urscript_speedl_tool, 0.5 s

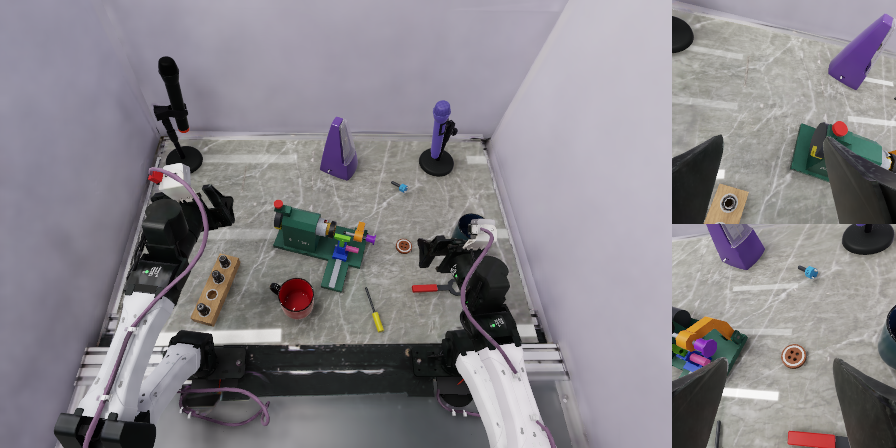R 271 771 409, -19 20 96, 97 21 15, 87. L -257 691 460, 6 26 96, 96 -27 2, 82. Camera 978, 3 86 51, 100 -3 0

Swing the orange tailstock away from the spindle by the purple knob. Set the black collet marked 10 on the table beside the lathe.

speedl(in_tool([-0.032, -0.027, 0.023, 0.27, 0.04, -0.36]), a=5) # right
rq_move(39) # right
speedl(in_tool([-0.104, -0.045, -0.008, 0.21, -0.41, 0.03]), a=5) # left
rq_move(61) # left
